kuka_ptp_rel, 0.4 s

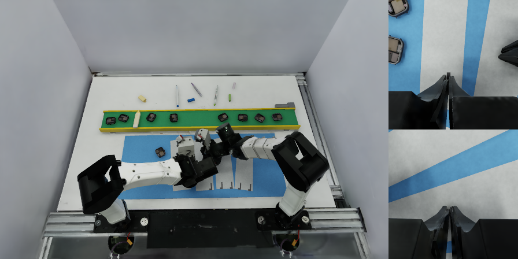R joints 36 102 46 2 -35 -17, 242 -11 22, 5 76 -64, 92 -28 -26, 0. L joints -68 93 57 -46 -43 -73, 194 68 73, 68 15 -72, 16 -99 -6, 3. Camera -162 26 962, 52 0 -86, -1 -100 -1

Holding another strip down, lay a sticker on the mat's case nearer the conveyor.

L: PTP_REL {A1 9.03, A2 -2.34, A3 -3.46, A4 5.16, A5 1.13, A6 6.07}
L: GRIP(0.0)
